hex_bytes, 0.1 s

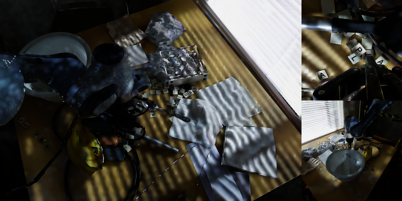R -105 743 331, 1 100 1, -95 0 31, 0. Camera 768, -3 89 46, 100 3 0

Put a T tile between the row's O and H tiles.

80580581A800800800FFF
